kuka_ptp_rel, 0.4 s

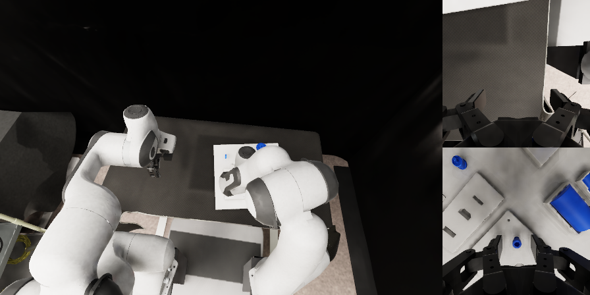R joints 35 14 -12 -150 7 164 9, 401 -98 39, 1 -1 -100, -60 -80 0, 40. L joints 0 -40 0 -153 0 112 45, 327 250 316, -2 -1 -100, -100 0 2, 85. Camera -81 -23 1156, 53 4 -85, 10 -100 2

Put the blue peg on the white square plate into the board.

R: PTP_REL {A1 0.27, A2 -0.42, A3 -0.32, A4 -0.10, A5 -0.21, A6 -0.31, A7 0.15}
R: GRIP(40.2)
